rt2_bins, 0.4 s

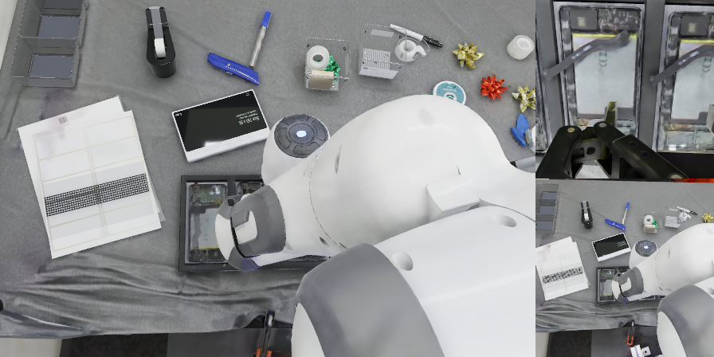R 399 102 54, -1 -1 -100, -3 100 -1, 83. Camera 154 182 899, 35 -7 -93, -1 -100 7

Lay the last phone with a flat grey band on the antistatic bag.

0 130 81 128 128 128 128 12
